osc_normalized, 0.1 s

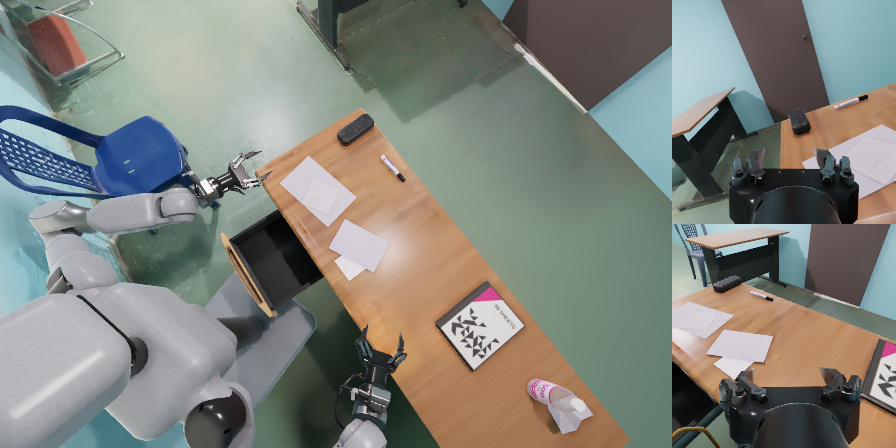R 350 -399 188, 77 27 -58, 34 -94 2, 88. L 539 194 158, 93 -22 -30, -32 -89 -33, 68. Camera 307 -264 1138, 20 15 -97, 61 -80 0

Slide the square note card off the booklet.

[0.099, 0.123, -0.034, -0.011, 0.011, -0.012, -1.00, 0.005, -0.008, -0.035, 0.146, -0.031, -0.072, -0.23]
